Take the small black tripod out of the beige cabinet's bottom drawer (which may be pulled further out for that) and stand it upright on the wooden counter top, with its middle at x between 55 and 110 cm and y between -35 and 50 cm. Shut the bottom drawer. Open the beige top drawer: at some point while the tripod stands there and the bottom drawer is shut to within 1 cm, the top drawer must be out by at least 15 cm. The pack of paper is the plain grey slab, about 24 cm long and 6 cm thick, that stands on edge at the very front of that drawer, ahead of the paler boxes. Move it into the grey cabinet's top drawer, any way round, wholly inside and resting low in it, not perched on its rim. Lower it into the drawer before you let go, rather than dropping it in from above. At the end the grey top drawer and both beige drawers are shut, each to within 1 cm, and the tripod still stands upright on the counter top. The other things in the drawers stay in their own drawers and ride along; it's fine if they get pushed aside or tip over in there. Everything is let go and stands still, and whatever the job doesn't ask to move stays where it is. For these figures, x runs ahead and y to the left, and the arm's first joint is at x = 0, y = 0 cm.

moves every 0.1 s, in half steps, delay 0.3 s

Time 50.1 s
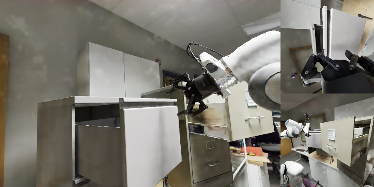C494 R534495385432544558533590471082e661527289

R597406615475520463500e411396578
R601414616475522463500
R605418615475522463500
R613428615475522463500
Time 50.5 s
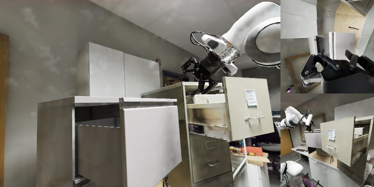C494 R551479399446558561540582458082e654518295

R621436615475524463500
R628454616475524463500
R631470613477524462500
R635492610477524462500
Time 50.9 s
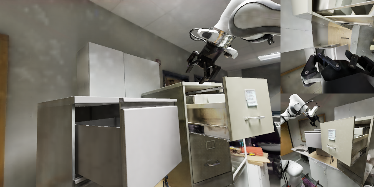C494 R569468415466571562544570443082e641506306

R638506605477524462500
R636522598477520462500
R632532588475518465500
R618544573474514467500
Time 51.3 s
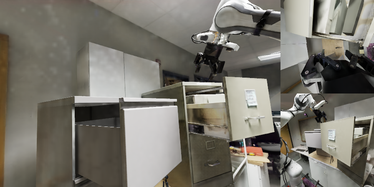C494 R590466433490581558543556430082e628499320

R607552561473512471500
R593560548469508474500
R587566539468506477500
R569556525473502482500
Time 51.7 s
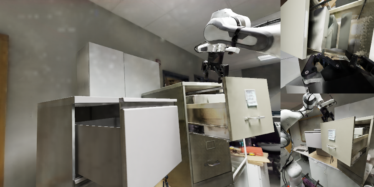C494 R609472447511586550541542419082e620498331

R551544515476498487500
R529526499484494492500
R516512490487492497500
R507504484491492498500
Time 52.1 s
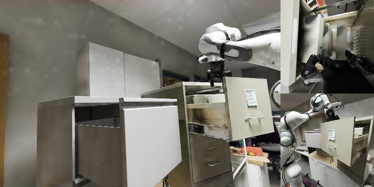C494 R621481454522589539538529412082e616498339

R506502482492492500500
R504502483492492500500
R504504483492492500500
R501504487492492500500
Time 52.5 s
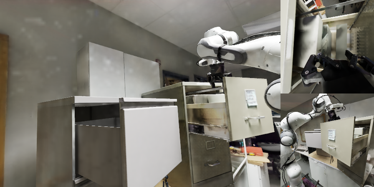C494 R622482455524589538538527412082e615498341

R498504492494494501500
R493504497
R490502500
R492502502
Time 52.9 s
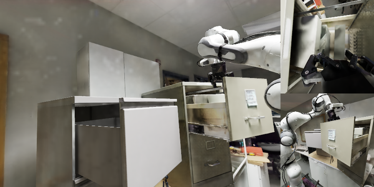C494 R624482453525590535541523412082e615498341

R494502501
hold
hold
hold
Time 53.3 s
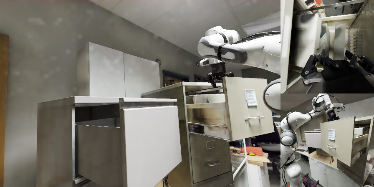C494 R623482453523591534542523412082e615498342

hold
R508512498496500499500
R514522497492502500500
R525548494481504498500
R537568491470504497500
R543584492466504496500
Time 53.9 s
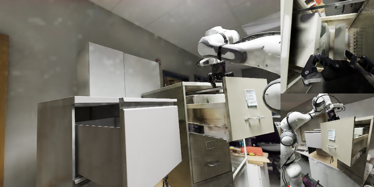C494 R623483453523591533541522412082e615498343

R548592495466504494500
R543586498472504496500
R536580498481502498500
R530574497490500500500
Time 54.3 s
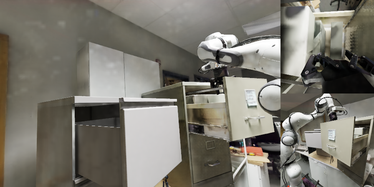C494 R628493451525595519540507409082e614498345

R526572496
R524564498501496504500
R522560497505496503500
R518542496507496503500
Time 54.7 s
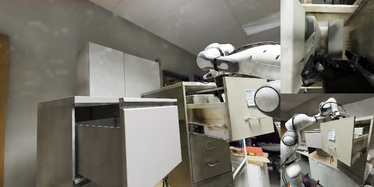C494 R632504451527596509538498408082e615499346

R511528495506498501500
R507516496506498499460
R504510499506500499460
R502508501507500496460
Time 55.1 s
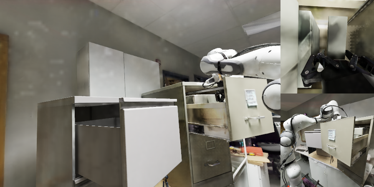C494 R635510451524597508540498408082e617498342

R502508501507500496460
R503510495503502497460
R503514497501502498460
R502514500500502498460
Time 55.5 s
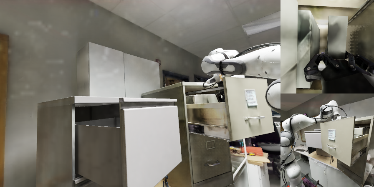C494 R635509451524596510541499409057e618498340

R502514500498502499460
R502516500498502499460
R502516501
R500516502
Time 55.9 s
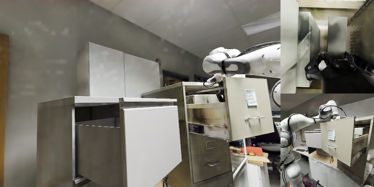C494 R635509451525596512541501409055e620498338

R500516502
R500516502
R500502502498502500490
R501488504502502500490
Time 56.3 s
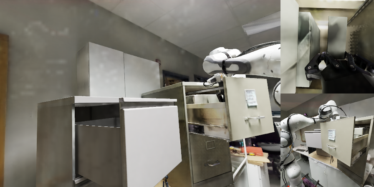C494 R635509451525596513541502409055e620498338

R501456506506502501490
R500424508513502501490
R497386513520500499490
R495350515528500496490
R493324512534500494490
R491316506537498491490
R492314492542496494490
R497314478546494495490
R504316464551494500490
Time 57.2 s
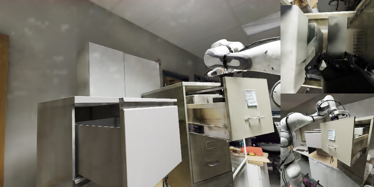C494 R635494452525594525539514409055e619498338

R510316455556492503490
R511326460558494511490
R512338464557496517490
R508356482555498524490
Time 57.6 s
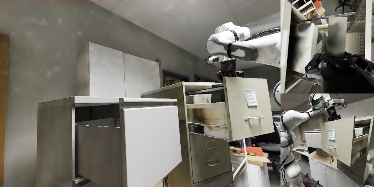C494 R635475449523588542541531414055e621498335

R499370502554498528490
R487384522553498535490
R483392531552498537490
R483402531545498535490
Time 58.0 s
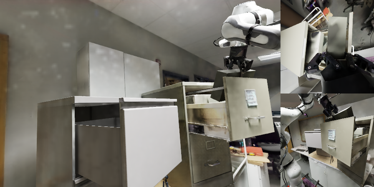C494 R639459442515579560537552423055e626498327

R484410526540496530490
R484420518532496521490
R483428514526496513490
R482432512523496509490
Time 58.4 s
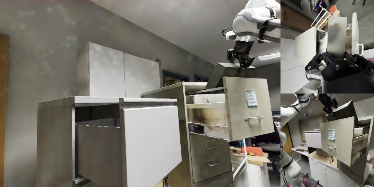C494 R639453445504570571528568432055e630499322

R482432512522498507490
R483430514522498505490
R482428512522498505490
R485434508517498504490
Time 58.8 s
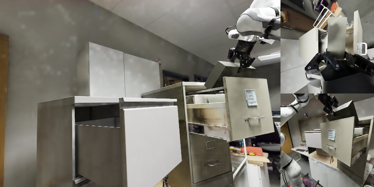C494 R639453445502568573525570434055e631500321

R492446502513498503490
R500460500508500500490
R506472501
R509484504
